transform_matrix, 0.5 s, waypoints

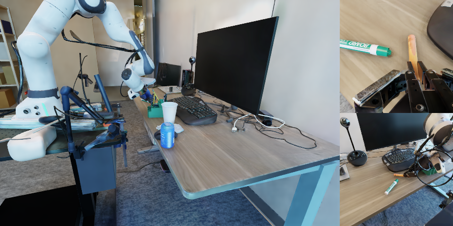R 580 214 27, 53 53 -67, 70 -71 -1, 14. Camera 364 -967 372, 27 90 -34, 96 -28 1
matrix: 0.478 0.703 0.527 0.580 0.466 -0.711 0.526 0.214 0.745 -0.006 -0.668 0.027; gripper: 0.014

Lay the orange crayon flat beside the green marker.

matrix: 0.469 0.706 0.532 0.586 0.459 -0.709 0.536 0.216 0.755 -0.007 -0.656 0.024; gripper: 0.042
